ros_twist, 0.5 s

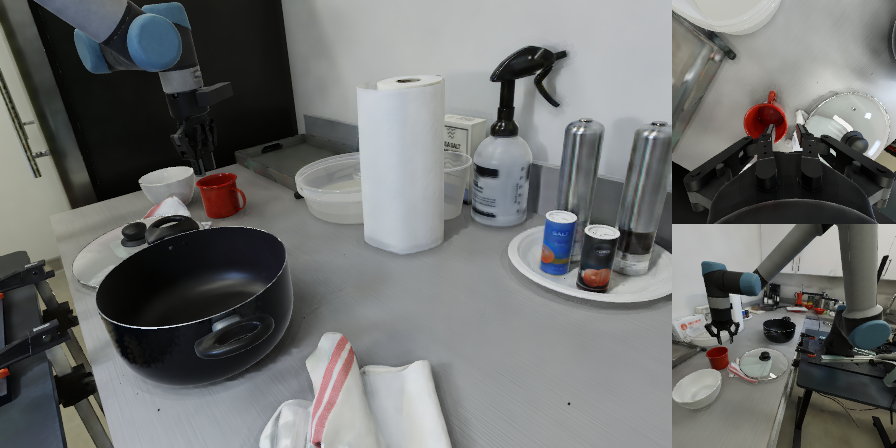R 539 204 132, 2 2 -100, -79 -61 -3, 34. Camera 256 -678 387, 51 74 -43, 79 -60 -10

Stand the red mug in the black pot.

twist: {linear: {x: -0.006, y: 0.011, z: -0.084}, angular: {x: 0.00, y: 0.00, z: 0.00}}
gripper: {position: 0.034}
